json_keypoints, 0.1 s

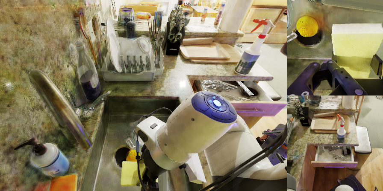R 390 522 180, 20 27 -94, -81 58 -1, 59. Camera 265 615 662, 58 -44 -68, -59 -81 2
{"arm": {"points": [365.0, 489.7, 292.4, 421.7, 499.3, 179.9, 357.3, 545.7, 179.4]}}

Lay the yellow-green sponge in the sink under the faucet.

{"arm": {"points": [373.9, 503.6, 271.1, 414.6, 525.1, 158.5, 382.5, 548.3, 158.3]}}
